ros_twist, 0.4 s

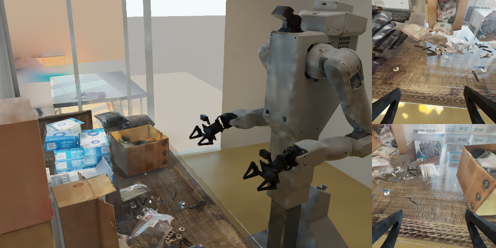R 441 -240 190, 93 1 -36, 1 -100 -1, 89. L 444 234 185, 93 -3 -36, -2 -100 3, 89. Base. Head -24 52. Camera 1227 1167 867, -43 -83 -34, -89 46 0

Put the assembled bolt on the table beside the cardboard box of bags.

right_twist: {linear: {x: 0.000, y: 0.000, z: 0.000}, angular: {x: 0.00, y: 0.00, z: 0.00}}
right_gripper: {position: 0.089}
left_twist: {linear: {x: 0.000, y: 0.000, z: 0.000}, angular: {x: 0.00, y: 0.00, z: 0.00}}
left_gripper: {position: 0.089}
cmd_vel: {linear: {x: 0.042, y: 0.025}, angular: {z: 0.033}}
head: {pan: 0.00, tilt: 0.00}
